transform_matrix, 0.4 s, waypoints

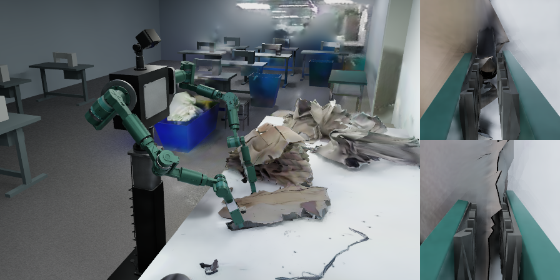R 560 -196 32, 23 35 -91, 55 -82 -17, 11. L 541 155 29, 27 -10 -96, -39 90 -20, 10. Camera 949 -1676 1015, -32 88 -34, 94 34 0
right matrix: 0.801 0.551 0.235 0.560 0.461 -0.817 0.346 -0.196 0.383 -0.169 -0.908 0.032; gripper: 0.011
left matrix: -0.880 -0.391 0.271 0.541 -0.429 0.898 -0.099 0.155 -0.204 -0.203 -0.958 0.029; gripper: 0.010

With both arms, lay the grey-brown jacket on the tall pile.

right matrix: 0.798 0.557 0.232 0.559 0.468 -0.814 0.345 -0.195 0.381 -0.167 -0.909 0.038; gripper: 0.000
left matrix: -0.884 -0.383 0.269 0.542 -0.421 0.902 -0.100 0.154 -0.204 -0.201 -0.958 0.034; gripper: 0.000
